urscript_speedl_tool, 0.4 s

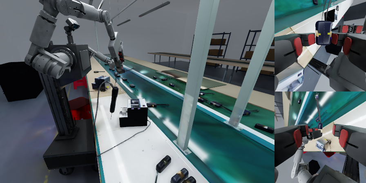R -160 183 1150, 9 77 63, -11 64 -76, 106. L -189 272 1230, 3 59 -81, -11 -80 -59, 39. Camera 527, 0 38 92, 100 0 0

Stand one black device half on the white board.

speedl(in_tool([0.009, -0.014, 0.019, 0.01, 0.00, 0.01]), a=5) # right
rq_move(0) # right
speedl(in_tool([-0.016, 0.018, -0.007, -0.07, 0.01, -0.05]), a=5) # left
rq_move(186) # left
